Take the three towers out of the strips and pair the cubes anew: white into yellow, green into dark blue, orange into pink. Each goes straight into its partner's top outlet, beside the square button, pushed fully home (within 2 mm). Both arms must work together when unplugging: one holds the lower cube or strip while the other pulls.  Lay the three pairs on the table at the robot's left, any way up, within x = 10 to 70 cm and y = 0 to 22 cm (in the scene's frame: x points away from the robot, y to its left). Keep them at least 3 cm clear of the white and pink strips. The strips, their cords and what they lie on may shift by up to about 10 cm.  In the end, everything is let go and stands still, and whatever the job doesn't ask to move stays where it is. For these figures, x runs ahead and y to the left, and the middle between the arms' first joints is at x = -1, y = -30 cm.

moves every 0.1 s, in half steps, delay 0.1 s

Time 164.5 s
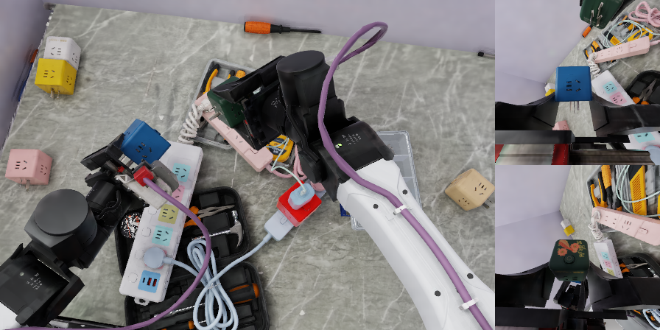C572 R488640324449560562534580450058 L453646306537529588563562453060

L531472477513514532490
L530470475513514532490
L529472481513514532490
L528474485513512530490
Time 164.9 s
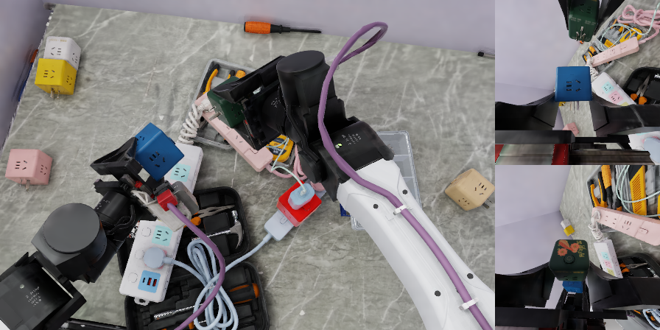C572 R488640324449560562534580450058 L460640301542529586548573452060

L522486500510508523490
L516498510505504517490
L511508518502500514490
L511512520502500510490
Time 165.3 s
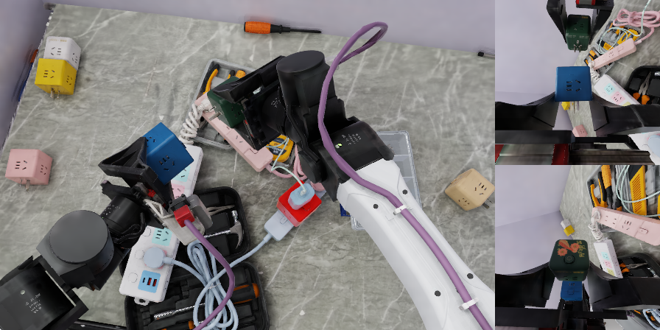C572 R488640324449560562534580450058 L464636300545528585539579454060

L513508520501500508490
L516502522503500506490
L515494520
L511492516
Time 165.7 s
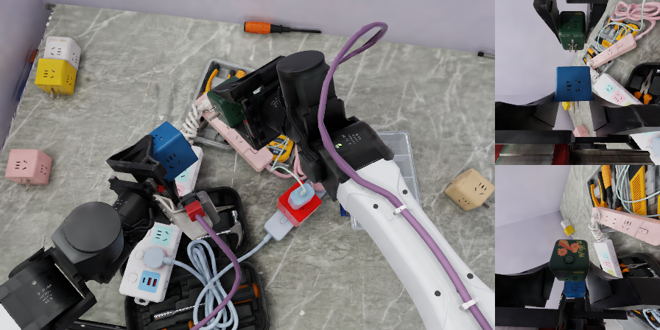C572 R488640324449560562534580450058 L465639301544532584535581452060

L508492511
L508492509
L508492509
L506492509
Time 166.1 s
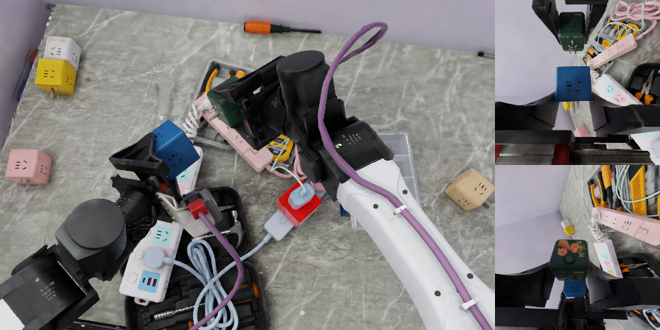C572 R488640324449560562534580450058 L465639302543532584534581452060

L506494509
L503494506
L501496504
hold
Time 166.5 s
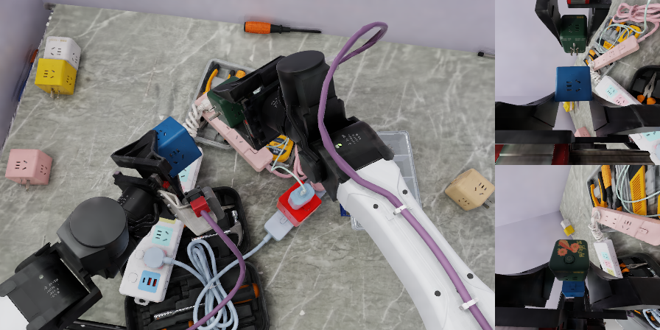C572 R488640324449560562534580450058 L466638303543530585534582453060

hold
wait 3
R487500494502498500490
R478498489
R471498486504496499490
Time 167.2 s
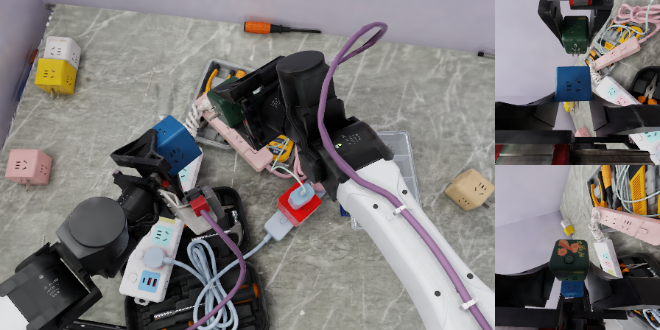C572 R488640323449560561534580450058 L466638303543529585535582454060

R472496488
R481496493504498499490
R486496498504498499490
R490496502
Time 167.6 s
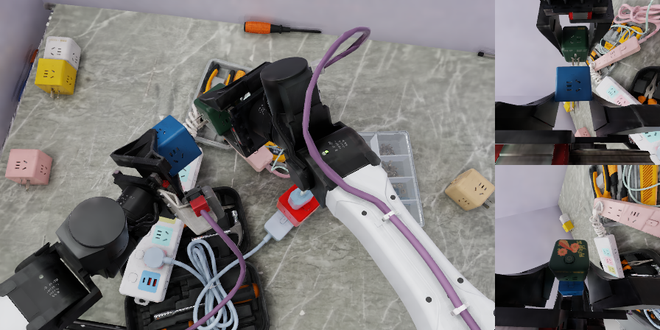C572 R483640320447560560536580452058 L466638303543529585535582454060

R488496500
R486496498506500499490
R486496498
R492494501
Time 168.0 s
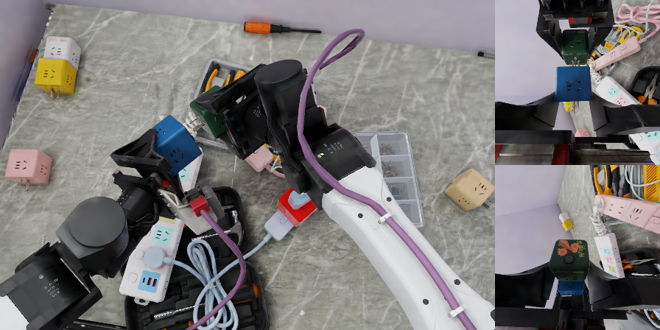C572 R481640319446560559537580452058 L466638303543529585535582454060

R499494506
R502494510
R504494510
R504494510
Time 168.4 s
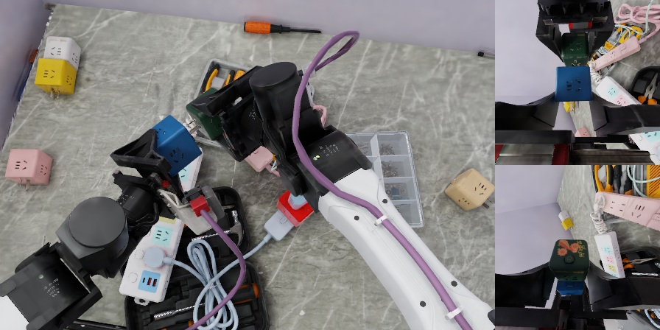C572 R480640318446560559538580453058 L466638303543529585535582454060

R501494508
R501496506
R503498504
hold
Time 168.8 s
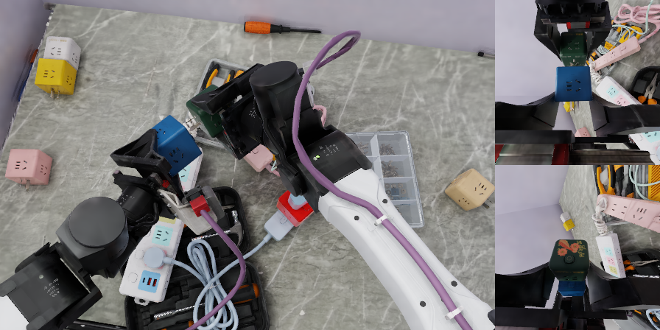C572 R480640319447559561537581454058 L466638303543529585535582454060

hold
hold
R500504498
hold
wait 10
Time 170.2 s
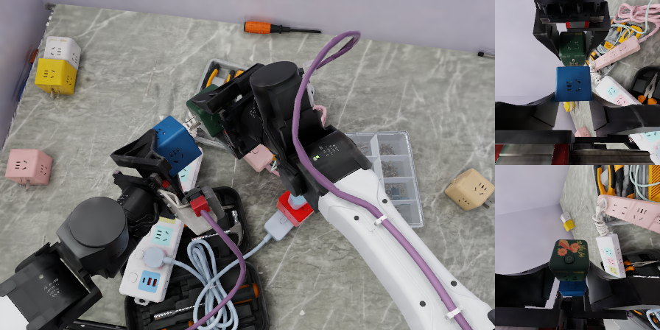C572 R480640319447559561537581454058 L466638303543530585534582454060

hold
hold
R502500500500498500490
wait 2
R497500496
R493500493500496500490
R490500491500494500490
R488500490
R486500488502494500490
R481500485502494500490
R479500483502492500490
R479496483502492500490
R482492487502494500490
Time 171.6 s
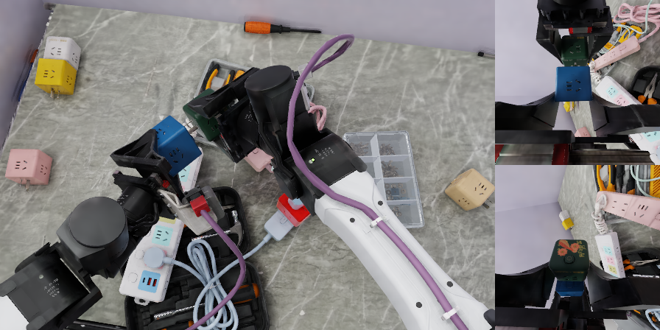C572 R479641318446559560538580454058 L466638303543530585534582454060

R479492485502492500490
R475492482502492500490
R475492482502492500490
R477492481500492502490
R477492481500492502490
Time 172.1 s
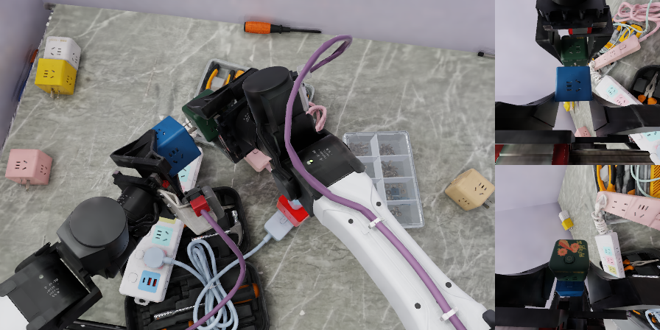C572 R478641318447560560539580455058 L466638303543530585534582454060

R477492481500492502490
R477490481500492502490
R477492481500492502490
R479492483500492502490
R479492483500492502490
R481490485500490502490
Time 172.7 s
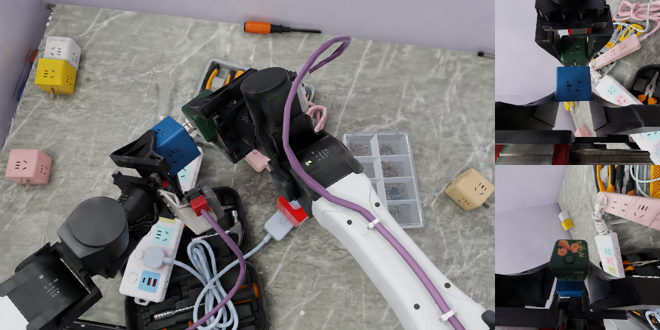C572 R478641318448560561539580455058 L466639303542530585534582454060

R481492485498490502490 L504498499
R481490485499492504490 L504498499
R481490485499492504490 L502496502
R490492491499494504490 L500496502
R497492496499494504490
R500492500499496504490 L504496499
R500490500 L504498499
R505492503 L502498502
R509490507499498504490 L502498502
R514492510
R518492513499500504490 L504498499
R518490513
R516492512
R516492512
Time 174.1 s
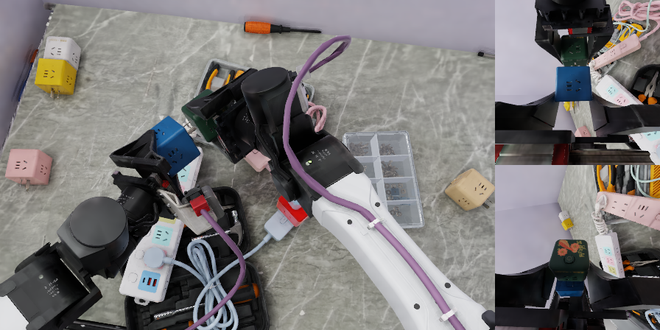C572 R478641318447560561539580455058 L466638303542530585534582454060

R516492512
R516492512
R516492514
R516492514
R517494516 L498504500
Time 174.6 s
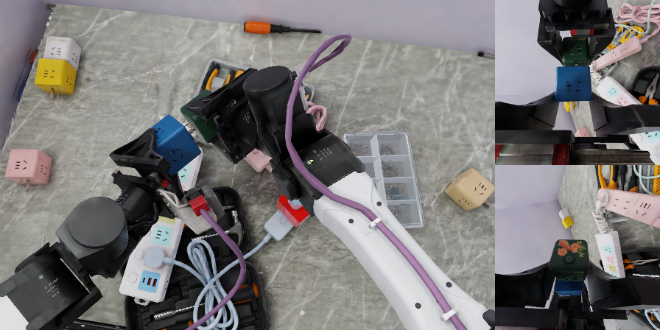C572 R478641317445559559539581455058 L466637304543529586535582455060

R514498514502506498490 L498508498
R512500510502506498490 L498510498
R510502509502506498490 L497510496
R510502509502506498490 L498510498
R510502509502506498490 L498510498
R510502509 L498510498
R510502509 L498510498
R507502507 L498510498
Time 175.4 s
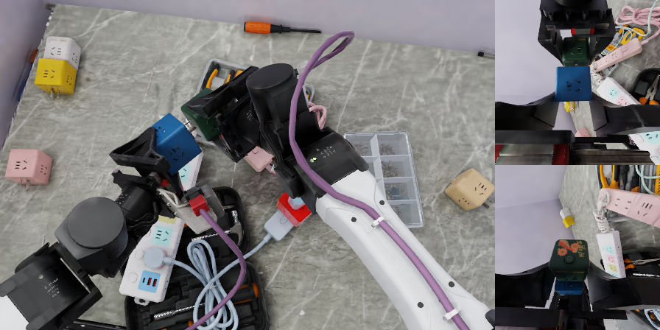C572 R478640318444559559538581456058 L466637304544528586536582455060

R507500507 L498508498
R507500505 L498508498
R505500505 L496508499
R503500504 L496506501
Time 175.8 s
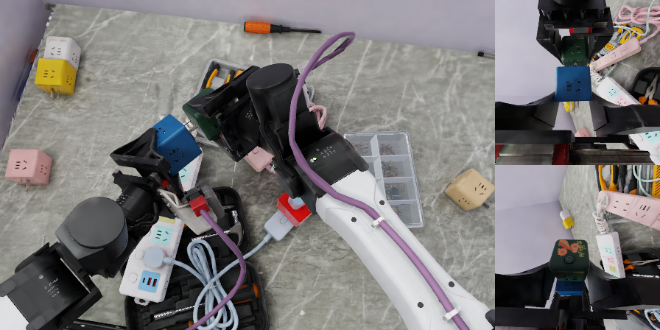C572 R479640318445559560538581455058 L466638303543529585535582454060

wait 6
L502496500
hold
hold
hold
R495500497500498500490
R491500493
R488500490500496500490
R484500486
R479500485500494500490
R477500481500494500490
R477500481500494500490
R472500480500492500490
R474500480500492500490
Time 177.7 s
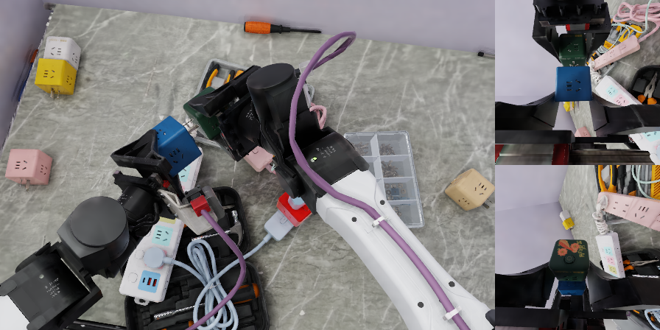C572 R479640318446559560539581455058 L466638303543530585534582454060

R479500483500494500490
R482500487
R482500487
R482500487
R482498487
R484498486
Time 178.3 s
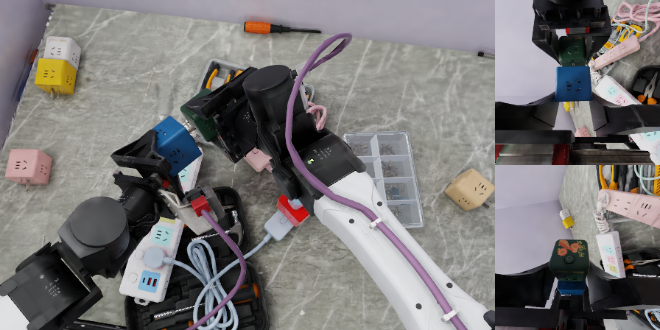C572 R478640317445559560539581456058 L466638303543530585534582454060

R486498490
R495500495
hold
hold
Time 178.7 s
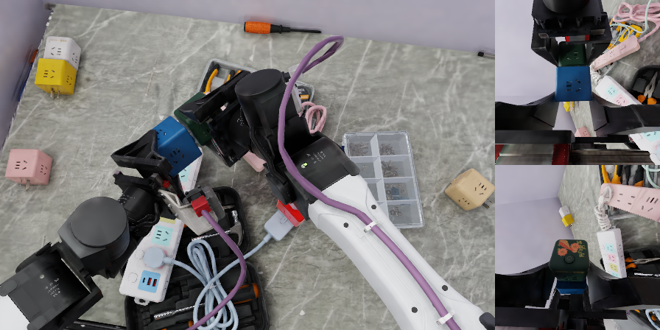C572 R476640316444559559540581457058 L466638303543530585534582454060

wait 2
R490500487498494502490 L506492501504504497490
R475500472497490505490 L514488500503506495490
R463500459493486505490 L520482499505510493490
R453500449491482508490 L526478498507512491490
R443500436489478510490 L530474499506514489490
R431500424489474510490 L536470498508516487490
R433500426489474510490 L545470505508516487490
R436500427489474510490 L553470514508516489490
R436500427489474510490 L562470520508516489490
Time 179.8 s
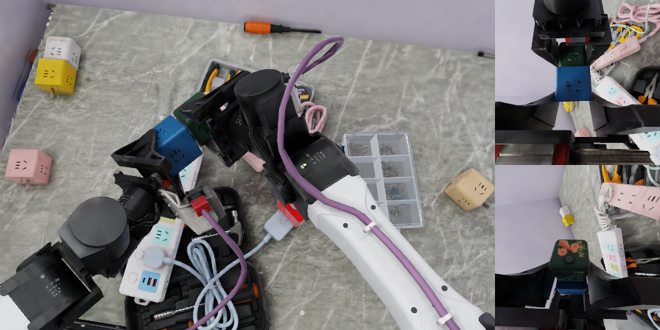C572 R475640316445559559539581456058 L467638304543530585534582454060

R433500426489472510490 L567470524508516489490
R443500434491474510490 L544476509506512489490
R448500440491474510490 L524480496505510491490
R450500443491474510490 L510482486505510491490
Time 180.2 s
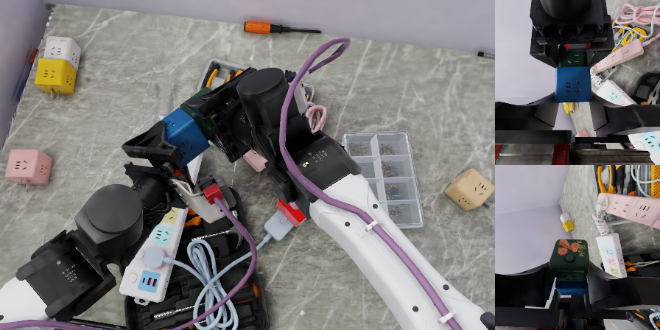C572 R478640318449559563538581455058 L469639307542530586534582454060

R448500442489474510490 L510482486505510493490
R455502450491476510490 L503486483503508493490
R465504457491480508490 L501490484503508493490
R470506462491482506490 L499494482501506496490
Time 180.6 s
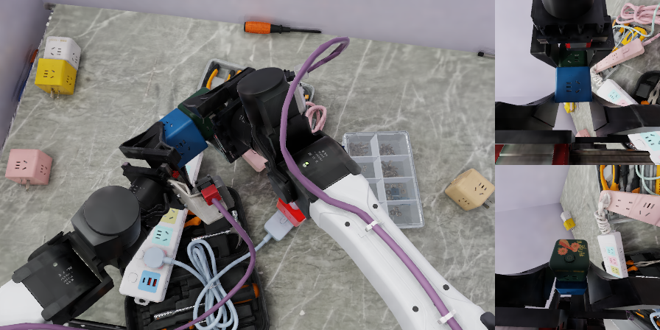C572 R477640318447558562537581456058 L468638306542530586534582455060

R476508467492486503490 L497498482501506496490
R484510474492488503490 L493502483502506498490
R489512480494492501490 L491504483500504498490
R493512485494494501490 L489506484
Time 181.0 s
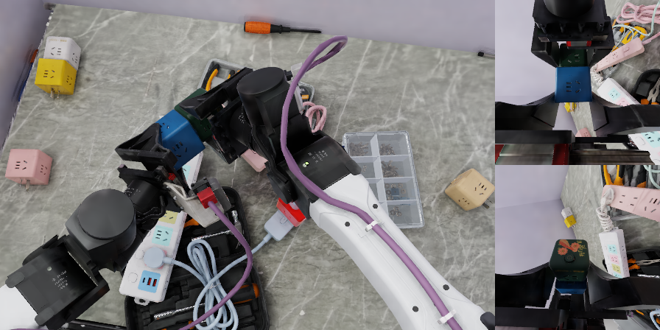C572 R476639317444557560537582456058 L468637306542530586535582455060

R496514488494496499490 L492508485
R498514490494498499490 L492510487
R498514490495498497490 L496510487
R499514492 L498510488
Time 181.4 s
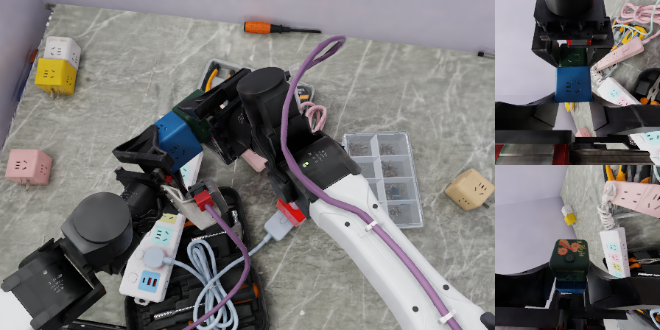C572 R475639316442557559537582456058 L467637305542529586535582455060

R501514492 L498510488
R501516492 L498510488
R501514494 L498510490
R504512497 L501508494
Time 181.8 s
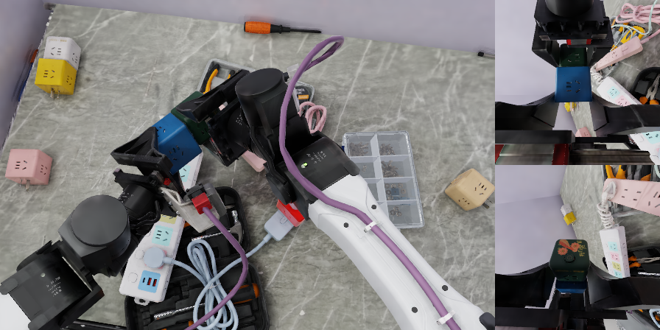C572 R474639315442558558537582456058 L466637304542529586535582455060

R504510499 L502506498
R504508501 L502504500
R502506500 L502504500
R502506502
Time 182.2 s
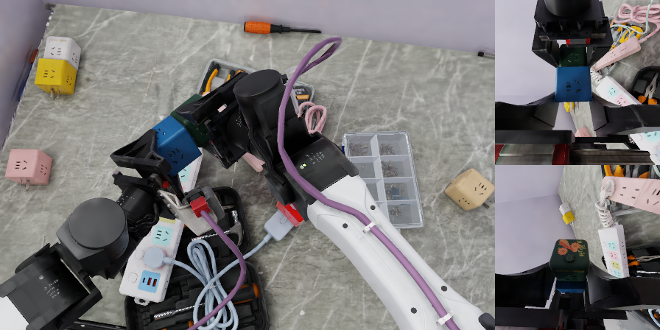C572 R474640315442559557538581455058 L466638303543529585535582454060

R500506500
R500506500
R500504500
R502504500
R502504500
R500504500
R500504500
hold
R500504500
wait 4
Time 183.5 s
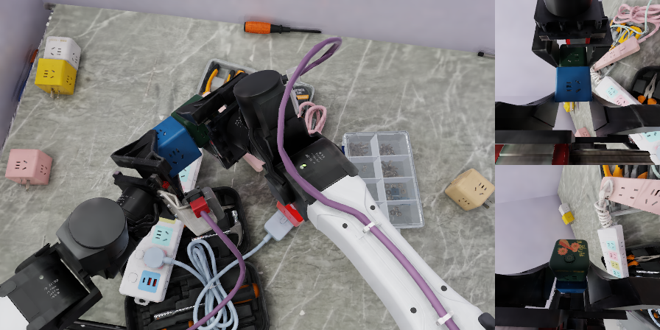C572 R475640315443559557538581455058 L466638303544529585534582454060

R500502500500500500521
R500502500500500500521
R500502500500500500519
L494498503
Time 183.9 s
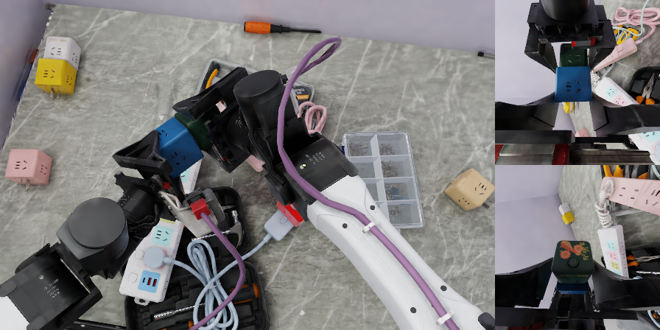C572 R474640315442559557539581456077 L467638303546530584534581453060

L492498503502494502490
L492498503502494502490
L492498503
R516488485 L492498503
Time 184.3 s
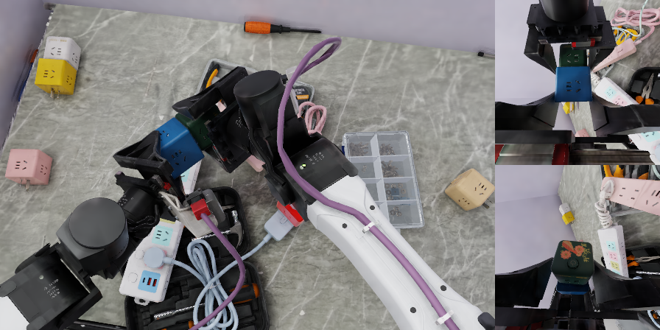C572 R474640315442559557539581456077 L467638303546530584534581453060

R530474471 L494498503
R552460457499498496500
R569440452503494493500
R574440460503494491500
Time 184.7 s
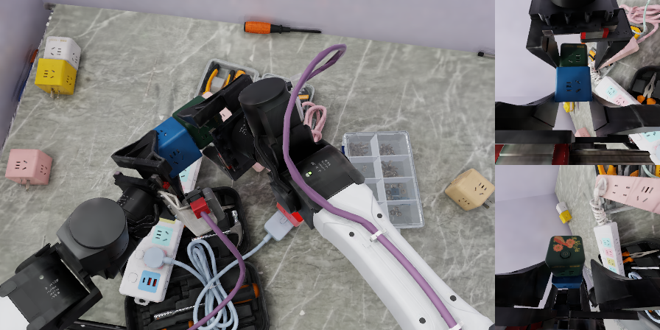C572 R477639311443560556540580455078 L466638303544530585534582454060

R589464471503490481500 L494498499497498496490
R596496478499484470500 L486498498497496492490
R588520482497482466500 L483498497496494490490
R592524483496478462500 L475504520491490483490
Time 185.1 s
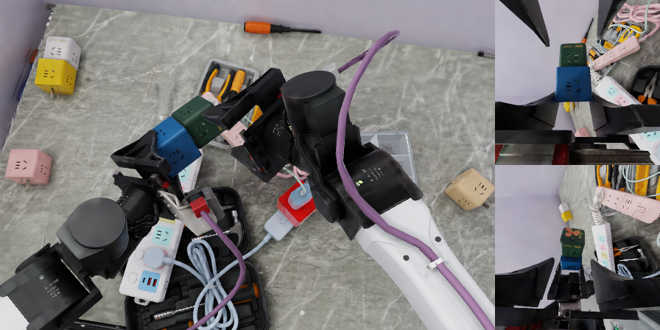C572 R490632308445562556547579460078 L466639303543530585535582454060

R593510485500474462500 L469510544488484476490
R577496487503476467500 L472512549488484474490
R573498490503476469500 L481514556487484470490
R571510488499476470500 L491502558490488465490
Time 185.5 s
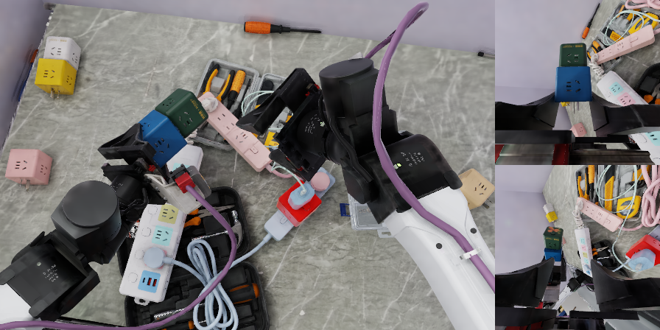C572 R502635307451570552563569465078 L459643308536534587543577453060

R571516488497476470500 L494490562494490462490
R572520492497478472500 L494478562498490462490
R579530497495476470500 L496468565502490461490
R586540496493472467500 L495462570503490459490
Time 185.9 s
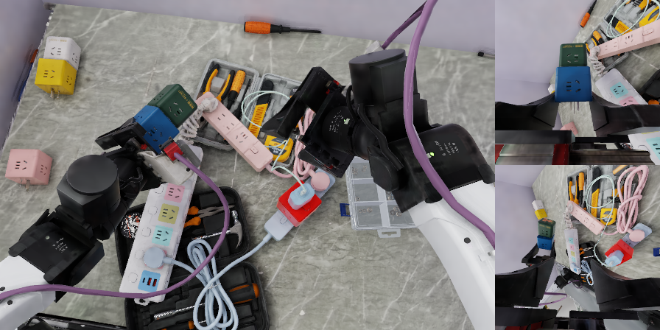C572 R513636306456575549574561473078 L454651315531539587554568450060

R577536498493474471500 L496460565504492463490
R574534496493474471500 L496464561504492465490
R570532493494474473500 L497466555505494467490
R570530495494474475500 L490472564504490463490
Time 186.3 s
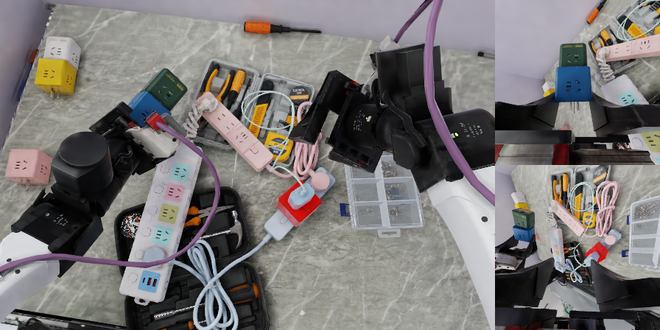C572 R524641307461582543585550481078 L450654323528539588565560453060

R573532498492476475500 L480478576502488461490
R583536497490474473500 L478478575502488463490
R589540498489472471500 L483476568504490465490
R585538496490472473500 L493468554507494468490
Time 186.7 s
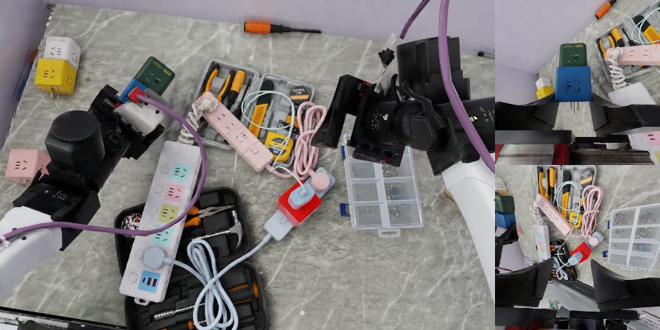C572 R534645307466586538591540491078 L444658331524541588575549457060

R586538492490472473500 L491468556509494468490
R586536492490472473500 L484472563507492466490
R582534493490472475500 L471482574506488465490
R580532493490474475500 L462492577504486463490
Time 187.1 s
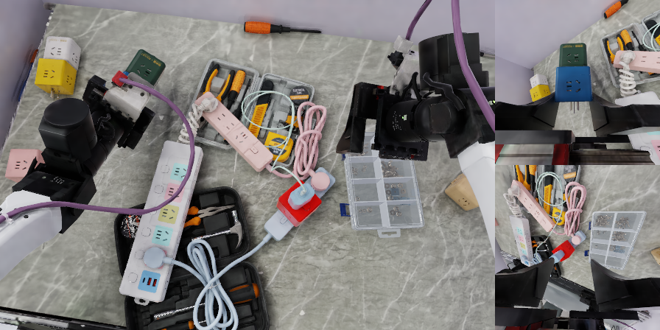C572 R545650308471590532596530502078 L440662337522541588583540461060

R558524493491480483500 L477482560507492468490
R563526490489478482500 L486476551508496472490
R575528490489476480500 L493466544510498474490
R582530491487476480500 L498460547512498476490
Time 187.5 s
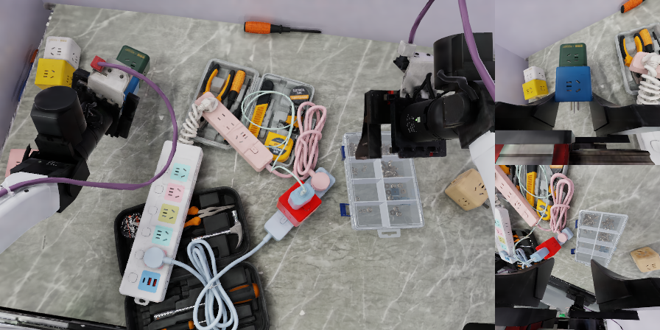C572 R554653308476593528597522513078 L433668342519543588589530467060

R589536488484474478510 L478476554510494472490
R589536486484472478510 L463492561507490468490
R572528484485474482508 L461496559505490471490
R560522484488478486500 L457504558505488469490
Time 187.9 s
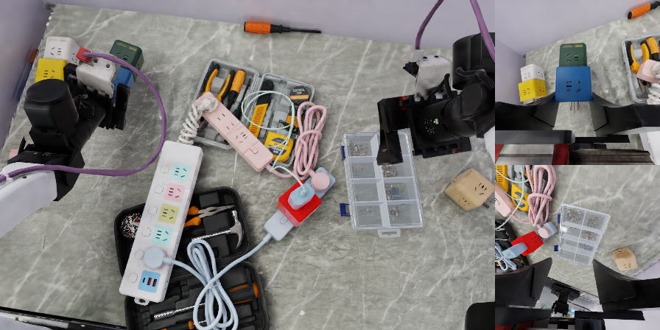C572 R566658308481596522596513523087 L428671347517543589593521472060

R552516483488480488500 L459504557507488468490
R546514484488484490500 L461502561509490466490
R564520482484478488500 L470510553510492472490
R582528479481474485500 L481516546510496476490
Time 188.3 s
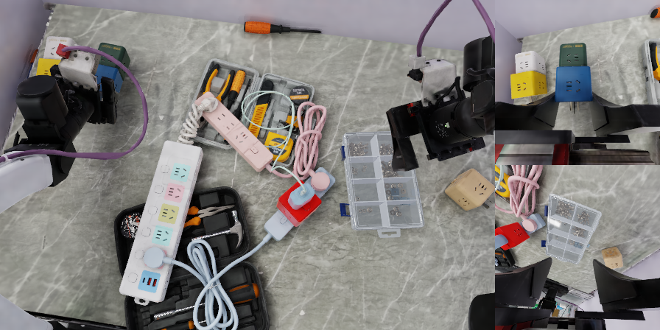C572 R572660307484597519594508533087 L420680352513545588598510480060

R577528477482476487500 L496504537513500482490
R585528472479472485500 L507494533514504486490
R580524471481470485500 L507484531516504489490
R579522473481468485500 L506490525513504492490
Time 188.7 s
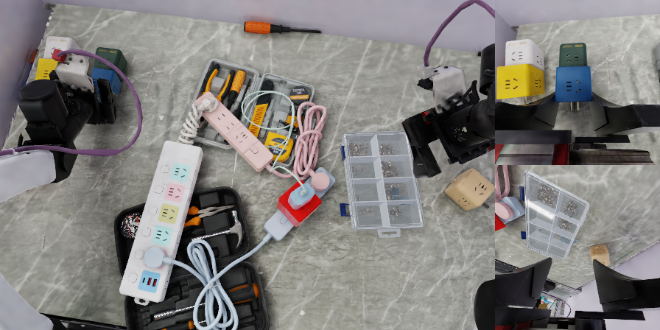C572 R582664307488598514591505542087 L417686354512545589599505484060

R564518471482476489500 L506492521511504492490
R556516473482478491500 L507494517507504493490
R548514474483480493500 L506496513505504493490
R545512477485482494500 L506498511503504493490
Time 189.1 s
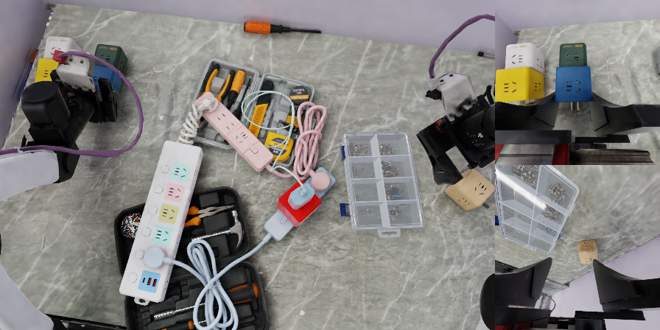C572 R592667305493599510584500554087 L417687356513541590599505484060

R541512477485486494500 L506500509503504491490
R535510476485490496500 L505502507501504492490
R531508477485492496500 L505504507501504492490
R527508477486492498500 L507504505501506492490
